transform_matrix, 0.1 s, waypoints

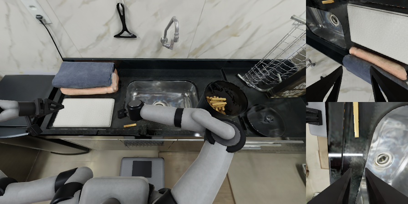R 385 -42 109, 1 -2 -100, 99 17 1, 25. L 377 341 236, 43 -46 -78, 0 86 -51, 49. Base. Camera 132 -109 749, 48 0 -87, 1 -100 0
right matrix: -0.170 0.985 0.010 0.385 0.985 0.170 -0.024 -0.042 -0.026 0.006 -1.000 0.109; gripper: 0.025
left matrix: -0.905 -0.003 0.426 0.377 -0.219 0.862 -0.458 0.341 -0.365 -0.507 -0.780 0.236; gripper: 0.049
base: 0.000 0.000 0.000

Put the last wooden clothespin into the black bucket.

right matrix: -0.192 0.981 0.002 0.378 0.981 0.192 -0.011 -0.019 -0.011 0.000 -1.000 0.099; gripper: 0.026
left matrix: -0.904 -0.004 0.427 0.377 -0.220 0.862 -0.457 0.340 -0.366 -0.508 -0.780 0.236; gripper: 0.050
base: 0.000 0.000 0.001
